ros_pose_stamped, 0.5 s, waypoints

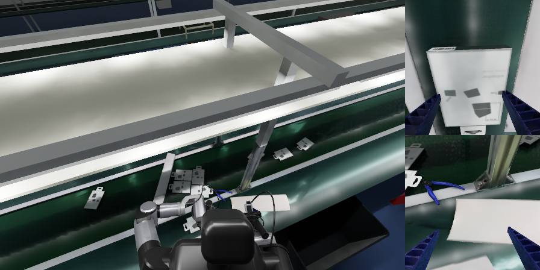R 336 -216 88, 80 12 -59, 14 -99 -2, 103. L 280 77 32, 1 0 -100, -93 -36 -1, 88. Camera -50 38 1284, 65 0 -76, -2 -100 -2
right_pose: {position: {x: 0.3364, y: -0.2156, z: 0.0880}, orientation: {x: -0.889, y: -0.058, z: -0.452, w: 0.040}}
right_gripper: {position: 0.1034}
left_pose: {position: {x: 0.2802, y: 0.0771, z: 0.0320}, orientation: {x: -0.824, y: 0.567, z: -0.003, w: 0.003}}
left_gripper: {position: 0.0884}

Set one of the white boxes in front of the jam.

left_pose: {position: {x: 0.2782, y: 0.0771, z: 0.0200}, orientation: {x: -0.820, y: 0.572, z: -0.002, w: 0.002}}
left_gripper: {position: 0.0817}
